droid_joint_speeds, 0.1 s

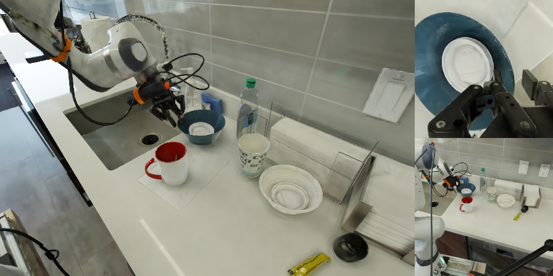R joints 19 22 -10 -118 -32 145 2, 623 56 69, 20 -33 -92, -53 75 -39, 32. Camera 221 -464 497, 57 54 -62, 66 -75 -4

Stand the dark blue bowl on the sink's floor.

[0.02, 0.00, -0.02, -0.01, 0.00, 0.01, 0.00, 0.64]
